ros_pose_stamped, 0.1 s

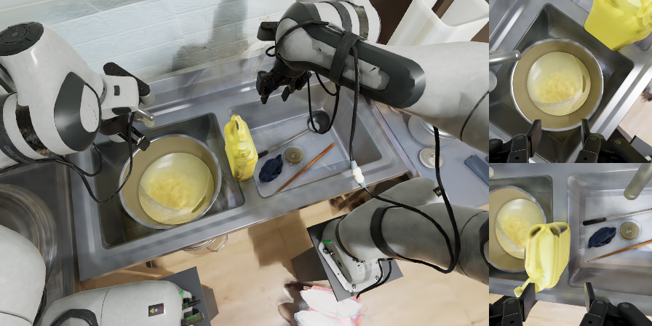R 386 -173 569, 0 23 -97, 0 -97 -23, 60. L 368 198 581, 7 -11 -99, -82 -58 1, 49. Camera -31 50 1196, 38 -13 -92, -32 -95 0
right_pose: {position: {x: 0.3864, y: -0.1732, z: 0.5690}, orientation: {x: -0.993, y: 0.000, z: 0.001, w: 0.116}}
right_gripper: {position: 0.0597}
left_pose: {position: {x: 0.3676, y: 0.1983, z: 0.5806}, orientation: {x: 0.886, y: -0.458, z: 0.057, w: 0.034}}
left_gripper: {position: 0.0495}

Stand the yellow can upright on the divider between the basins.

finished: true
